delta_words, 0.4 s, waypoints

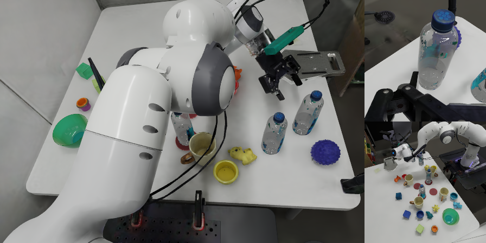R 252 684 524, 48 62 -62, -76 -5 -65, 88. Camera 856, -14 83 54, 99 17 0

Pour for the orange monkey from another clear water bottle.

R right 12 down 12 away 5 tipnear 2 tipright 6 close 1
